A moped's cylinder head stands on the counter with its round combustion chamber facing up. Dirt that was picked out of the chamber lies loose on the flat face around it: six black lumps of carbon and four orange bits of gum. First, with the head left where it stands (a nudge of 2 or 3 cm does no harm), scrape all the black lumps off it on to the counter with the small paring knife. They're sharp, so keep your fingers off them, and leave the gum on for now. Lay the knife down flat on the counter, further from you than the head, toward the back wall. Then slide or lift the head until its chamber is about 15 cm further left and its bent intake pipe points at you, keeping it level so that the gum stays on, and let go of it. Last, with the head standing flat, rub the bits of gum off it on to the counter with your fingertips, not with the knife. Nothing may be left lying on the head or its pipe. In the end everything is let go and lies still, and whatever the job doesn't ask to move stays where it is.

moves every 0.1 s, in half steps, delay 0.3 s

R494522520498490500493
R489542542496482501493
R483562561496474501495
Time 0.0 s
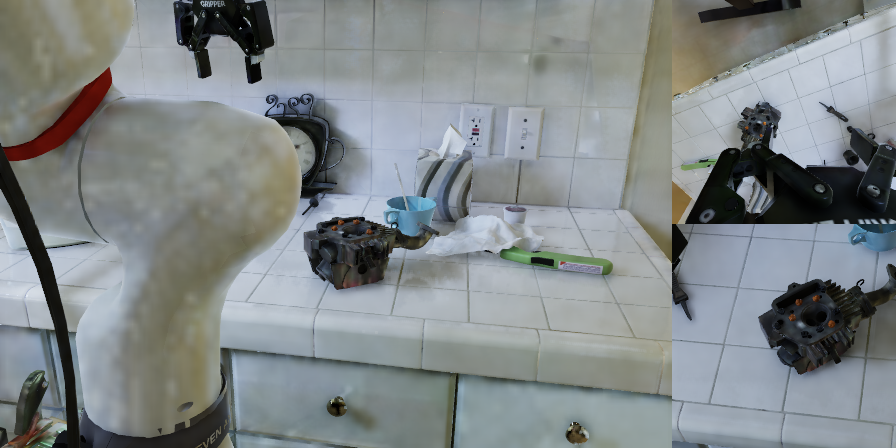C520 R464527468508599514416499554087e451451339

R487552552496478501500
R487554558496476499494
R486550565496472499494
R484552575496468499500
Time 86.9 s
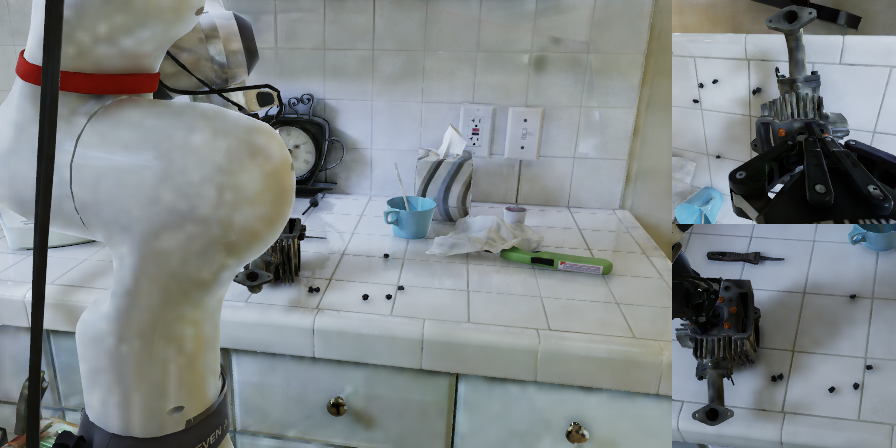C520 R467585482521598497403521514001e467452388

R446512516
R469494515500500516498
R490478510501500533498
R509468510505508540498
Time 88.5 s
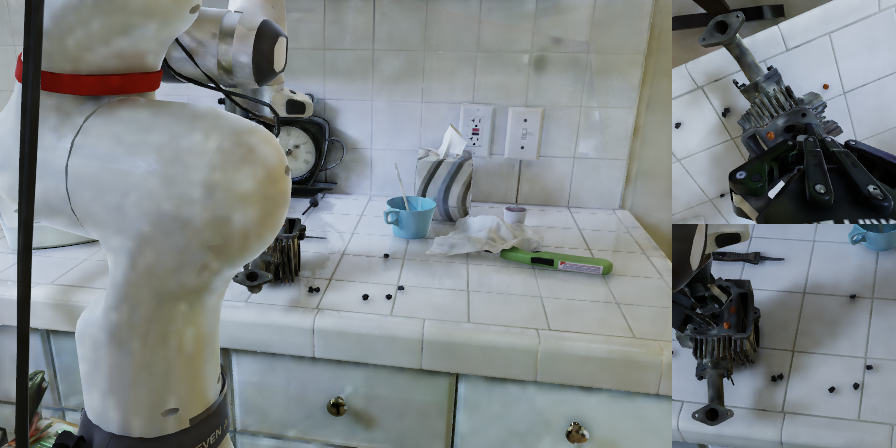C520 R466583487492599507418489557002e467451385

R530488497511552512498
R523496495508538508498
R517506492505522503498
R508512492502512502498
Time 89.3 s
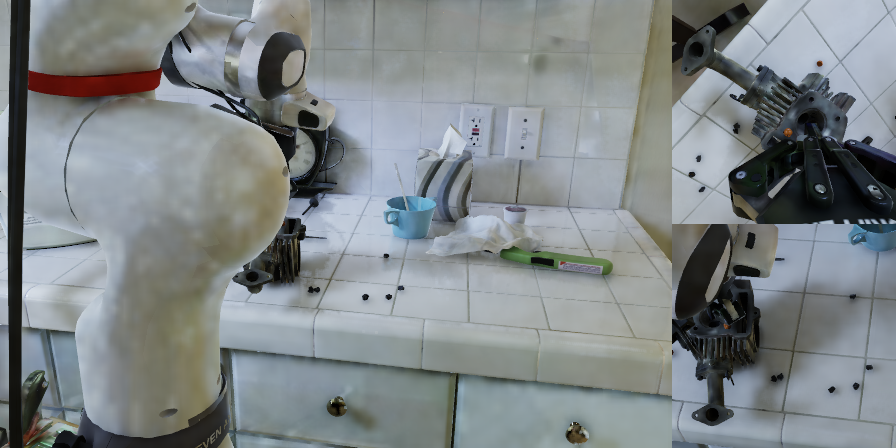C520 R473584487489598516445481582002e467451383

R525494468
R530492460
R532492454
R534494449
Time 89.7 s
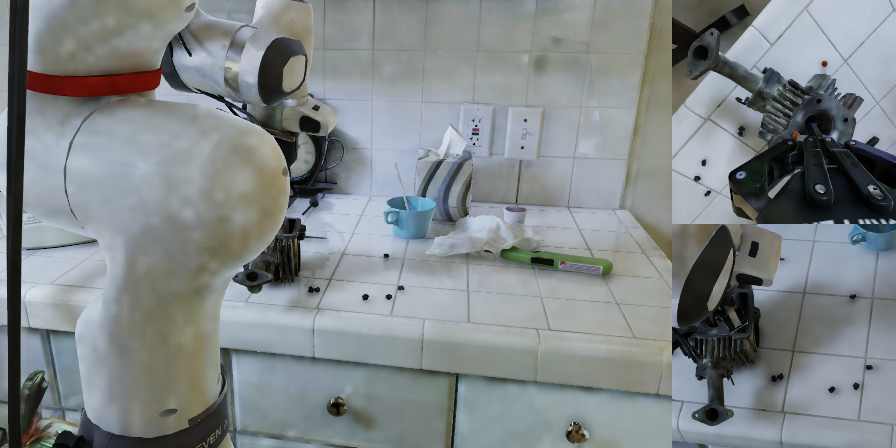C520 R474585485489598516447481583002e467450382

R532496450
R530498450
R528502453
R524502460
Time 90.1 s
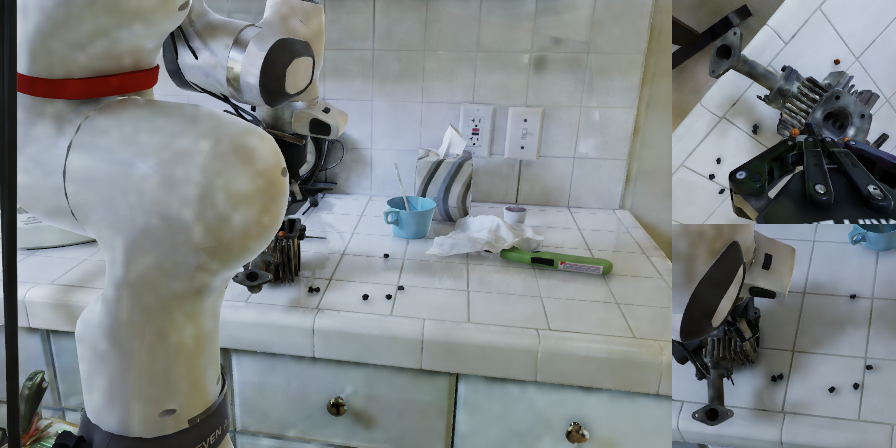C520 R478585480489598516448480583001e466450379

R514492478492498494498
R505482493483498488498
R498474502473498482498
R492466512469500480498
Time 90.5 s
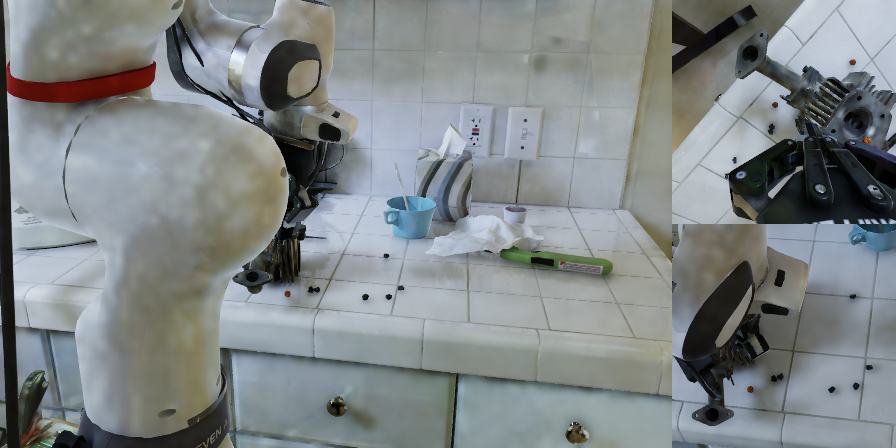C520 R481586474489598516448481583002e465449376

R495470515478502486498
R499480515487502495498
R504492509492502500498
R507500505494502501498
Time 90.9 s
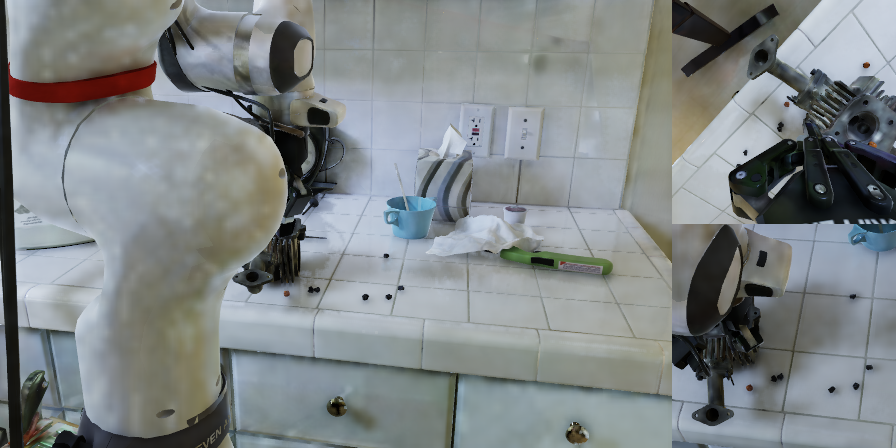C520 R480583473499600504445496584002e464449376

R505500505
R501498506
R499498506
R499498506
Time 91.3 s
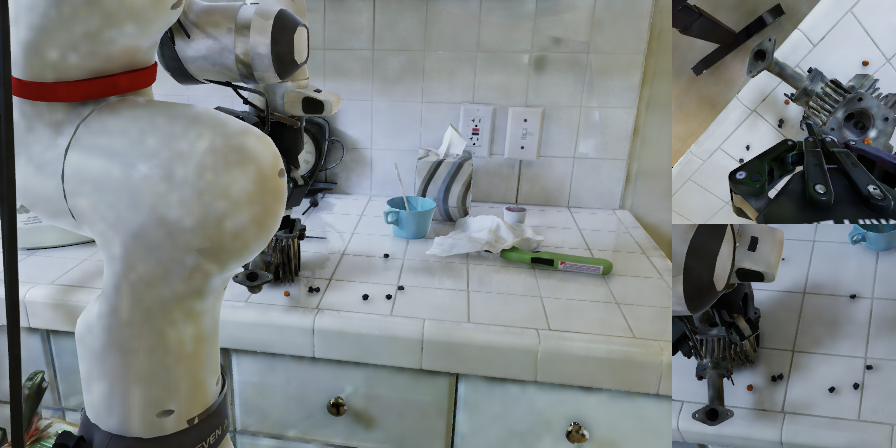C520 R480582474501600501446499584002e464449377

hold
hold
hold
hold
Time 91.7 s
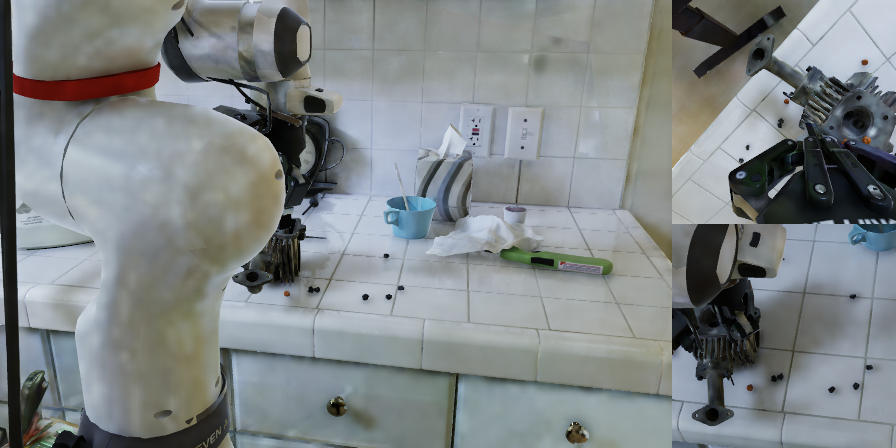C520 R481582475500600500446500584002e465449378

hold
R499498513490510494498
R498496527479522488498
R494496545472530486498
R491500558468534487498
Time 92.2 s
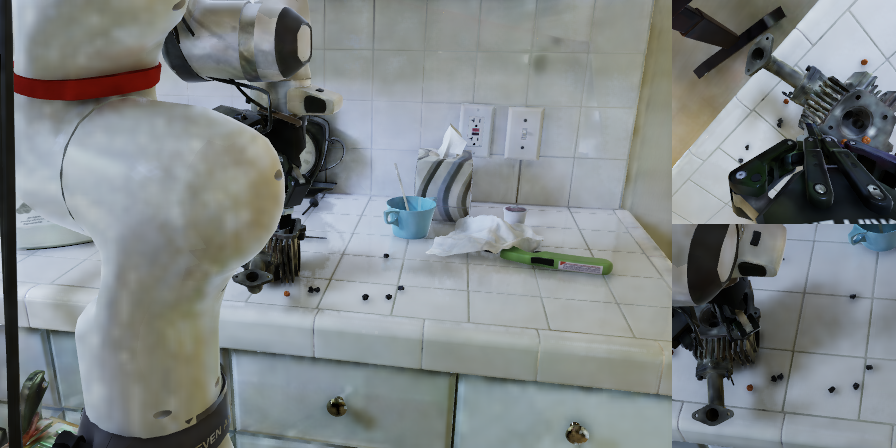C520 R481582475501600499447501585002e466450379

R489516550478524493498
R489530540487514499498
R491534523492506502498
R492526512
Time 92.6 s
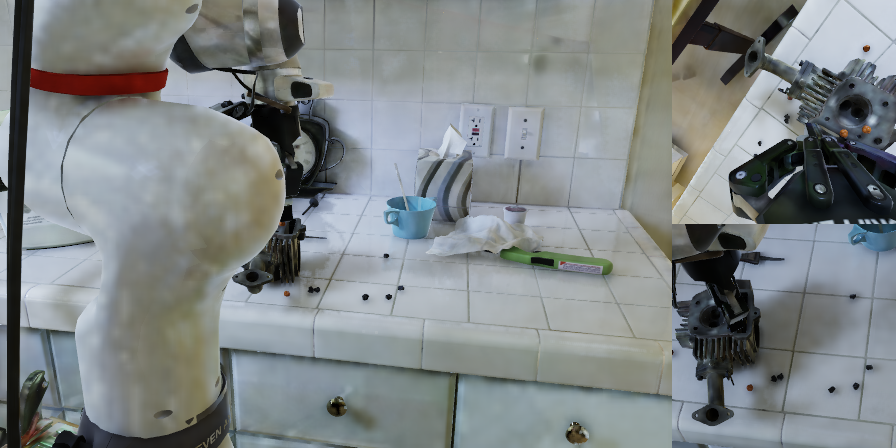C520 R481579478509599485460517590002e469452385

R491514506
R493506504
R492502502
R492500502
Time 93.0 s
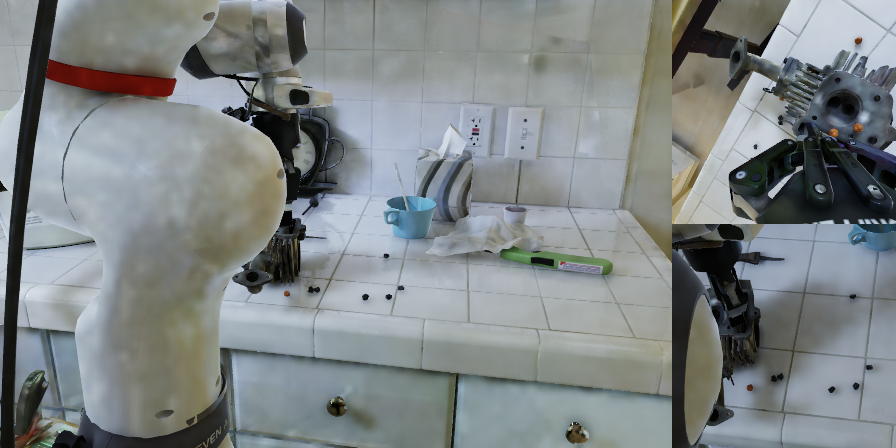C520 R481584482508598481464521591002e474455393

R492504502
R493508504
R492508512
R492508520
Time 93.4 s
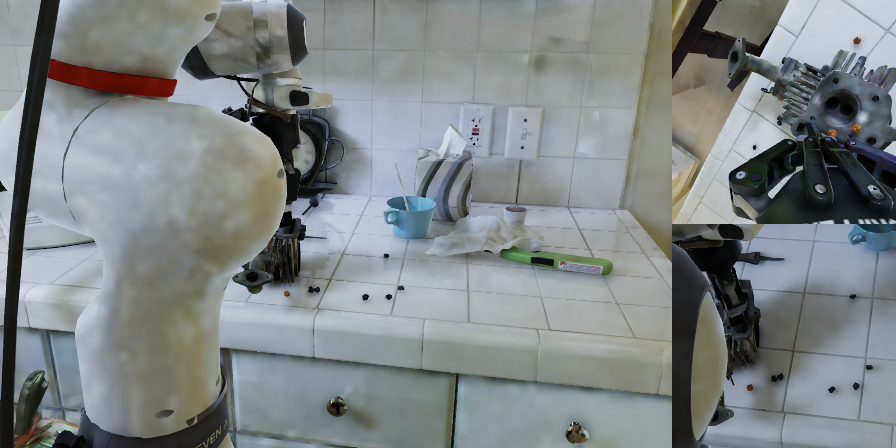C520 R480584482508598480464521591002e475455393

R489506531
R487506540
R484506545
R483508549
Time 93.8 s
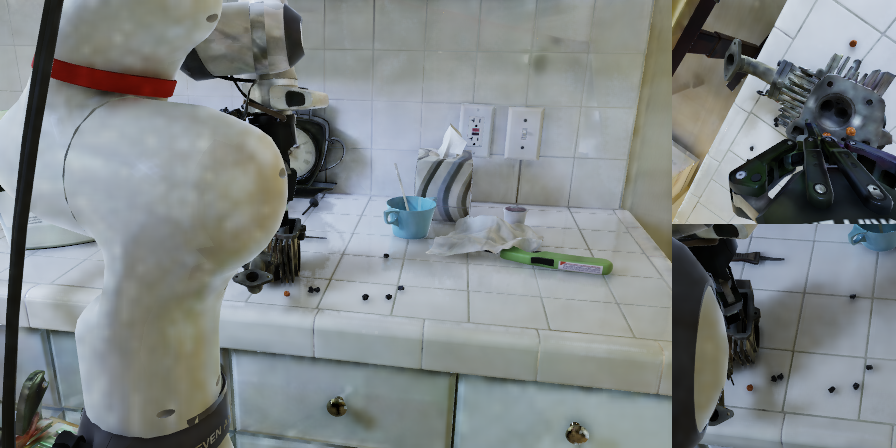C520 R479584484508598481464521591002e475456395

R483508551
R483508551
R483508551
R483508551
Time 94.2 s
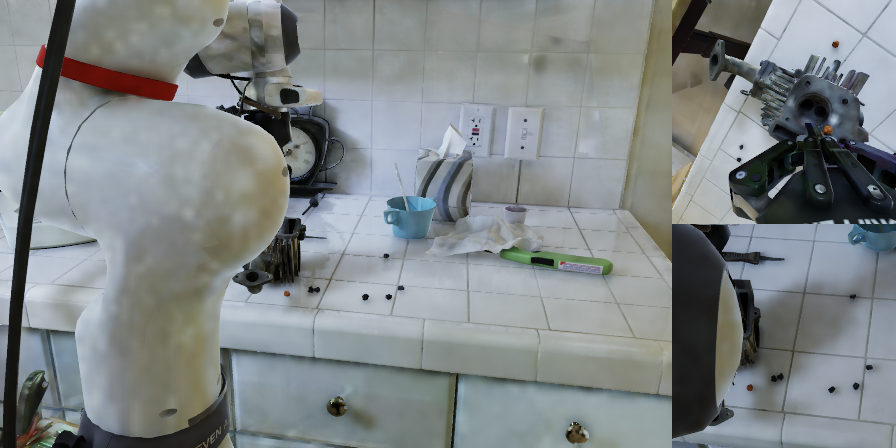C520 R476584490508598481464521591002e476458399

R483510551
R483512551
R483516551
R483520551
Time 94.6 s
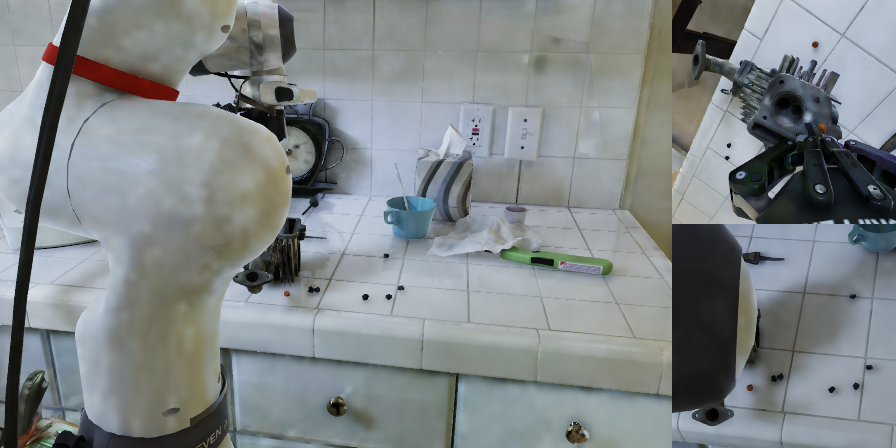C520 R474584496508598481464521591002e477462404

R491504531514500507498
R496486511527500512498
R501472496534490515498
R499464476534478515498
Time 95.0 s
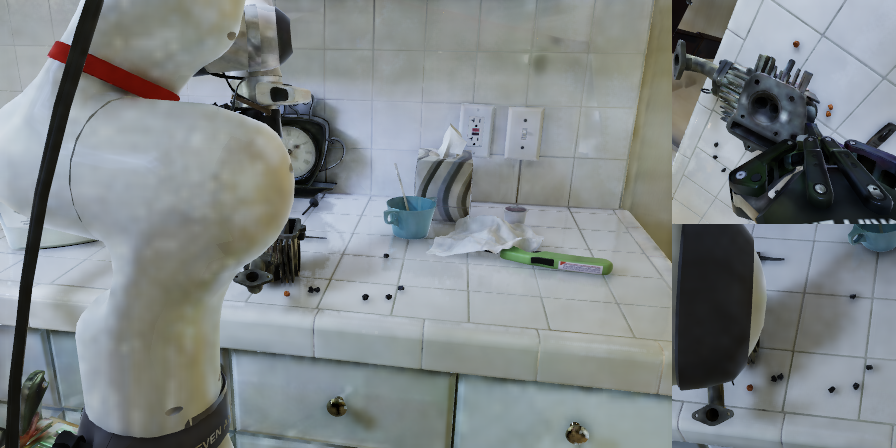C520 R471585503508598481464521591002e478465408

R492464465525464511498
R487470460518456506498
R482476465513450503498
R479480472511448502498
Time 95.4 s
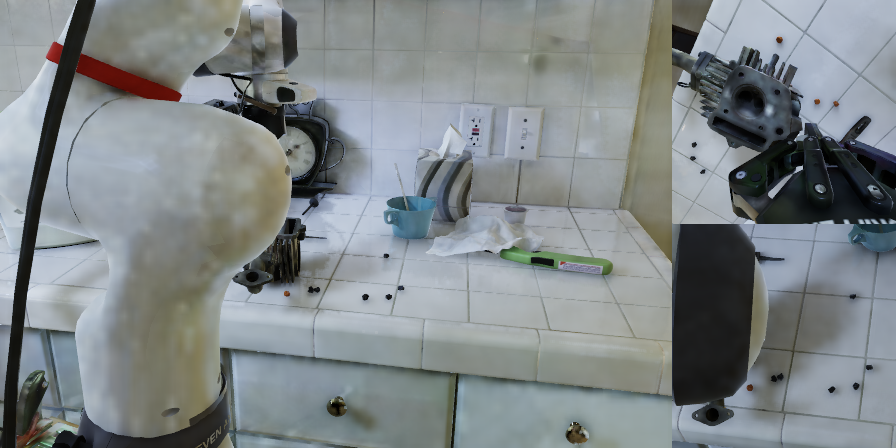C520 R471583507503600495458506591002e478462405

R480484476509446502498
R482484477509446502498
R483484479509446502498
R485484479508446500498
